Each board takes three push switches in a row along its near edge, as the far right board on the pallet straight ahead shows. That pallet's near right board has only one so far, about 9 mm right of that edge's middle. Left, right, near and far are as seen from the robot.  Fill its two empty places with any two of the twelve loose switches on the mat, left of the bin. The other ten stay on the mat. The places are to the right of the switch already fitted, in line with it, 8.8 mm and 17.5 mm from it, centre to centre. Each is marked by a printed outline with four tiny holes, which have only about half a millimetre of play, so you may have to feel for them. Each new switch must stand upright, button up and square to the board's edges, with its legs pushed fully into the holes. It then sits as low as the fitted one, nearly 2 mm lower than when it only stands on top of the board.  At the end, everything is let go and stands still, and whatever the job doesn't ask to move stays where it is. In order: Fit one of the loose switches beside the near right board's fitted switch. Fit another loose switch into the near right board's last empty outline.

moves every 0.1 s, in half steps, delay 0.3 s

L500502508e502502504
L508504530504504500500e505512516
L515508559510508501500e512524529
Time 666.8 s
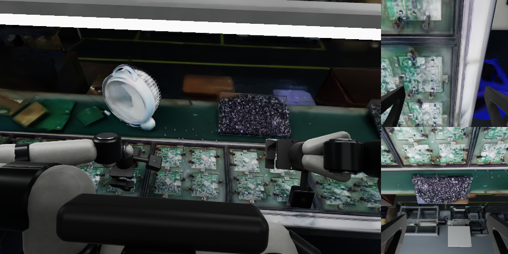C549 R565625338505583556400501508089e598620250 L454674348499600499494499400089e398586300

L529508590516512499500e519538545
L540514606514512499500e527550555
L547512625516512499500e538560564
L562510635518514499500e550566567
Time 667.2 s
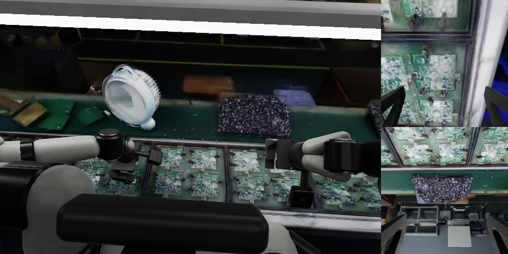C549 R565625338505583556400501508089e598620250 L455675359498600505492505400089e401590304

L570508636518512497500e560572567
L578506632516508497500e572574566
L579508624512504497500e584574561
L582514607506502496500e593572557
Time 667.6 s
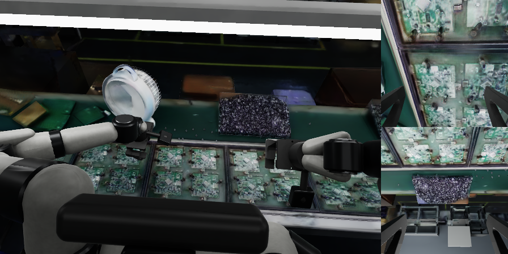C549 R565625338505583556400501508089e598620250 L463676387498598518486518403089e409601316

L581520589500500496500e599566546
L578530568494498496500e602560538
L579540544490498495500e604552530
L577548522484498495500e599544522
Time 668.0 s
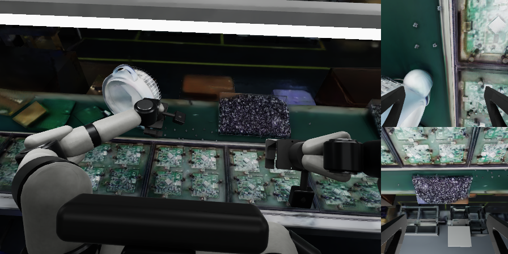C549 R565625338505583556400501508089e598620250 L474677411498597524488524404089e425614327

L572552502480498497500e595534515
L571552486478500497500e589526509
L569548474478502497500e576518506
L560542470482502497500e562512502
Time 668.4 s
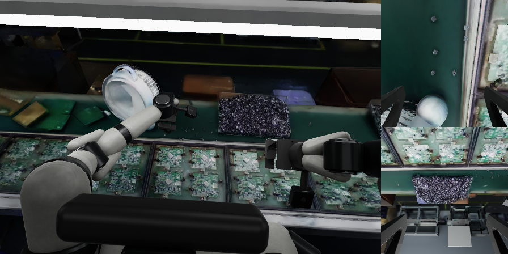C549 R565625338505583556400501508089e598620250 L484686418498599515493514401089e443623332

L547530473486504499500e546508501
L531516482490504499500e530504500
L518504493e516500501
L510500499
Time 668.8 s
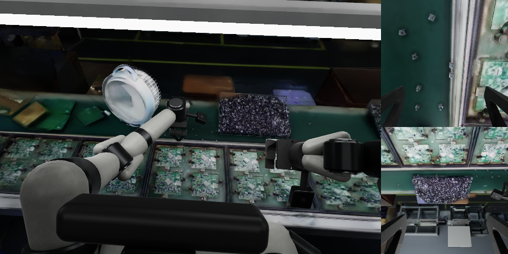C549 R565625338505583556400501508089e598620250 L494695413500600501493501400089e455626333

L506498500
L506496502
L506496502
L506496502
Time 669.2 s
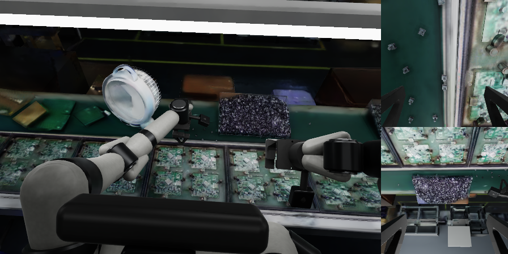C549 R565625338505583556400501508089e598620250 L495696412501600499493499400089e458626333

L506498500
L504498500
hold
hold
hold
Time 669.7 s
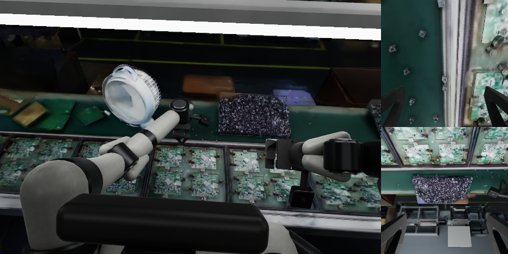C549 R565625338505583556400501508089e598620250 L496696413500600499492499400089e458626333

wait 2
L502504500500500500460
L504508502500500500460
L504514502500500500460
L502514504502500500462
L502510504502500500478
L502510504502500500492e506486506
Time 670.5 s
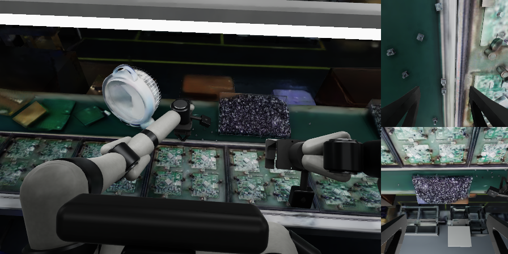C549 R565625338505583556400501508089e598620250 L497697412500600498492498400039e459626333

L500512504e504484506
L498512500
L502504506
L504506506
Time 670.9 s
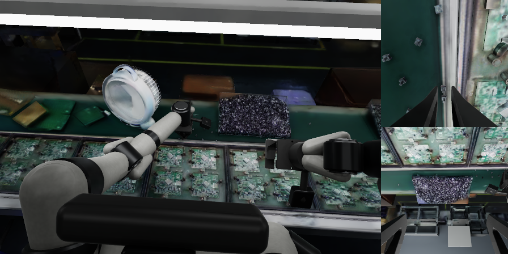C549 R565625338505583556400501508089e598620250 L497701411500600497492497400015e461625333

L500506504
L498502504
L498502504
L498502504
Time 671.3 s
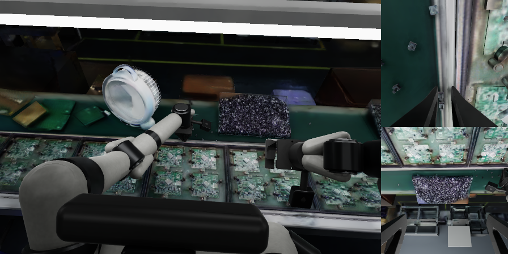C549 R565625338505583556400501508089e598620250 L497702412500600498491498400015e462625334

L498502504
L498500504
L496500504
hold
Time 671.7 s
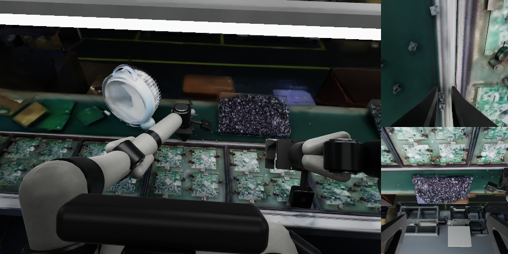C549 R565625338505583556400501508089e598620250 L498702412500600498491498400015e462625334

hold
L500496500
L500490500
L498488500
L494488502
L494498500
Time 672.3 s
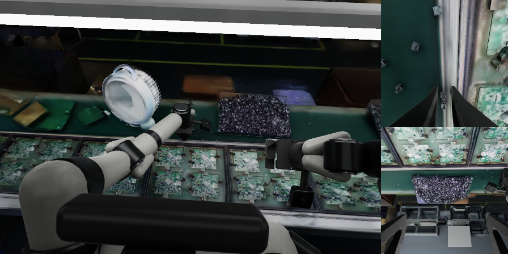C549 R565625338505583556400501508089e598620250 L498701412501600499491499400015e462624334

L498504498
L500510498
L500506498
L504500500
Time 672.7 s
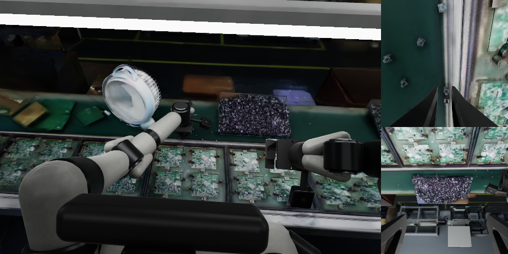C549 R565625338505583556400501508089e598620250 L497701413500600499492499400015e461624334

Le502490504
Le502490504
hold
hold
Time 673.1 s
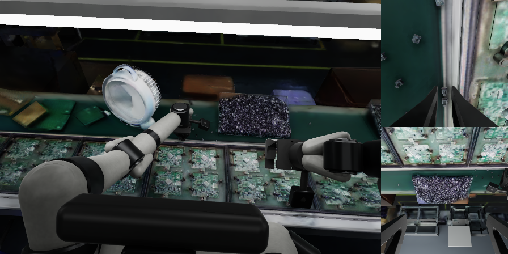C549 R565625338505583556400501508089e598620250 L496702413501600499492499400015e462624334

hold
L500500500500500500485
L500500498500500500485
hold
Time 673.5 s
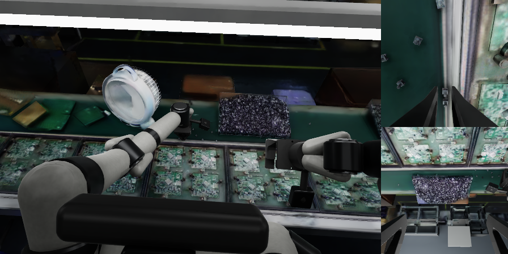C549 R565625338505583556400501508089e598620250 L496702413501600499492499400015e462623334

hold
hold
hold
L498482500
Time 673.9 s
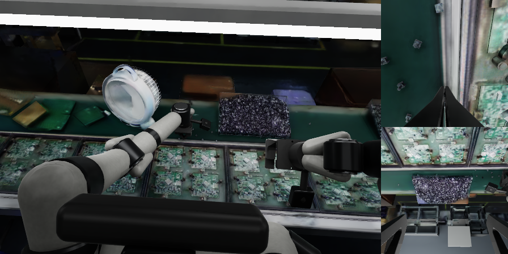C549 R565625338505583556400501508089e598620250 L497701413500600499491499400001e461623334

L500462500
L500468502
L498484504
hold
L498502498
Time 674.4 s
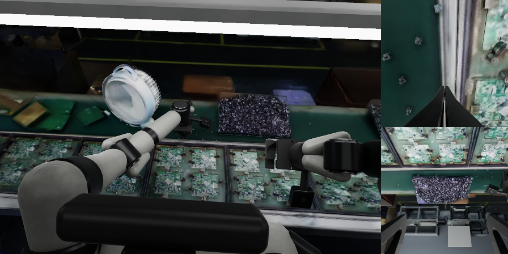C549 R565625338505583556400501508089e598620250 L497696413501600500491500400001e459623334

hold
hold
hold
L506500500e500500500
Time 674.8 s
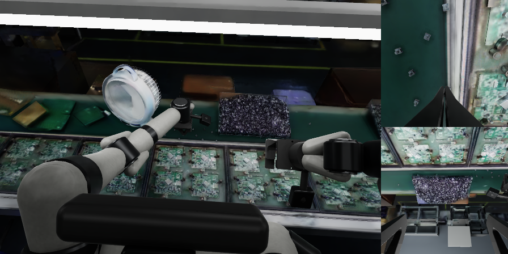C549 R565625338505583556400501508089e598620250 L497696414501600500492500400001e459622334

L522492499506498498499e500502498
L550480495512498493499e496502496
L575474486517498489499e492504494
L586474469517496487499e490506495
L589482445515496487499e488506493
L581492417509496489499e485506491
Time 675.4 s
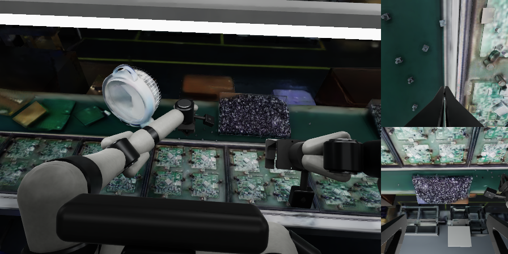C549 R565625338505583556400501508089e598620250 L505693411504600505494505400001e458623334

L572504390504498494499e483508491
L554514367498500498499e483508491
L531522350494500502500e481508489
L505524347490502509500e481506491
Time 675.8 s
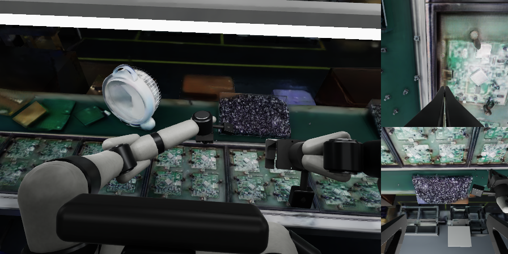C549 R565625338505583556400501508089e598620250 L523692393511599510497511401001e456625332

L486522359489502513500e483506491
L477516377491502513499e486504493
L477510407495504510500e490502495
L481506445496504508500e494500496
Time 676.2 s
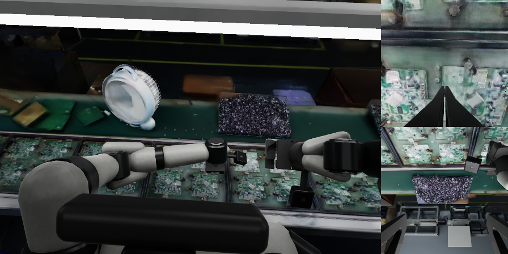C549 R565625338505583556400501508089e598620250 L526698361506600502495502400001e454626330

L489500487e498498500
L498496502
L500496502
hold
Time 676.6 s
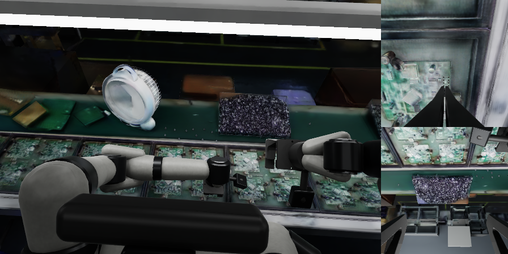C549 R565625338505583556400501508089e598620250 L523700348500600498493498400001e452627329

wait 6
L504510500
L506516500
L508520500
L510512497
L510510497
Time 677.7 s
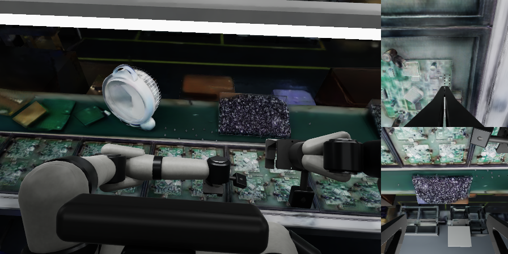C549 R565625338505583556400501508089e598620250 L522700349499600499494499400001e452627329

L506510500
L502510498
L498506494
L498504494
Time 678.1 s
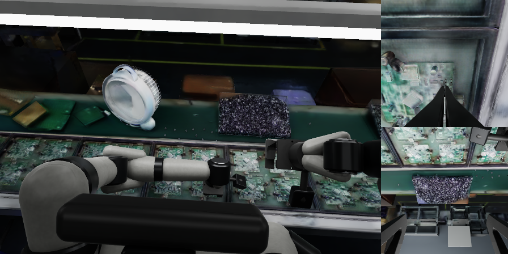C549 R565625338505583556400501508089e598620250 L523702348499600499493499400001e453628329

L496504494
L496504494
L498504496
L498504498
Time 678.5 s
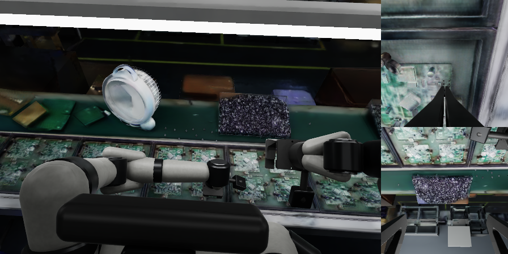C549 R565625338505583556400501508089e598620250 L523702348500600499493499400001e452628328

L498504498
L498504498
L498504498
L498504498
L498504498
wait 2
L502500498
L506498498
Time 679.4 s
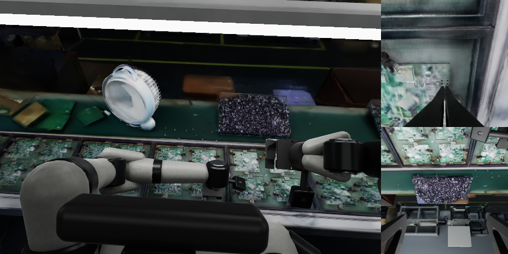C549 R565625338505583556400501508089e598620250 L523702347500600499493499400001e452629328

L508498498
L508498498
L506498500
L506498500
L506498500
L504498500
L504498500
